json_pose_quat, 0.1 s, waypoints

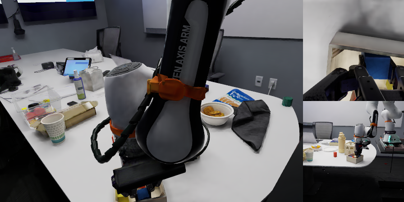R 371 356 47, 0 -1 -100, 44 90 0, 30. Camera 78 555 481, 68 -60 -42, -69 -72 -8
{"arm": {"position": [0.371, 0.356, 0.047], "rotation": [0.001, 0.224, 0.975, -0.003], "gripper": 0.030}}

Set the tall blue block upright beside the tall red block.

{"arm": {"position": [0.377, 0.349, 0.113], "rotation": [0.002, 0.221, 0.975, -0.003], "gripper": 0.000}}
